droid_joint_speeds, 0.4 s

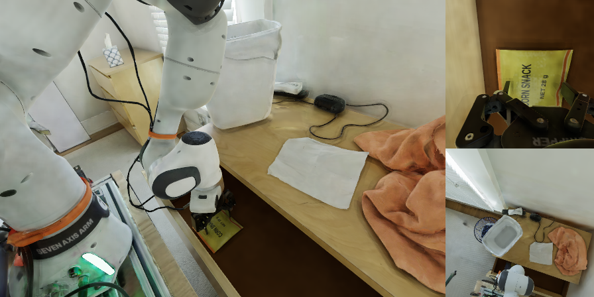R joints -2 56 5 -152 11 206 80, 277 6 -199, -4 -1 -100, 100 1 -4, 88. Camera 120 -385 423, 40 68 -61, 79 -60 -15

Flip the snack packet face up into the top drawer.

[0.00, -0.01, 0.01, 0.01, 0.03, -0.03, -0.02, 0.00]
